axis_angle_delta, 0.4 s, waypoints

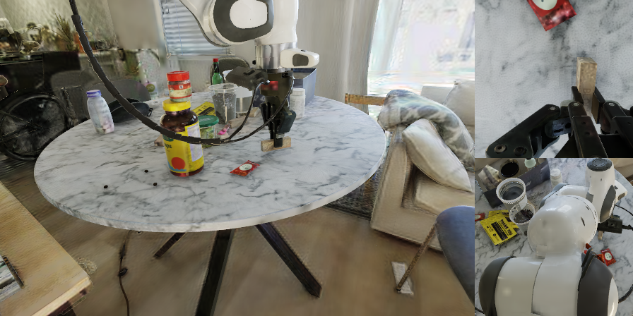R 593 -366 34, -3 -4 -100, 53 84 -5, 15. Camera 92 -649 280, 69 57 -45, 61 -79 -6

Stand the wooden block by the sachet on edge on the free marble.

position: 1.1 -0.1 -1.2; rotation: 0.69 -0.62 0.37 2.6; gripper: 0.0
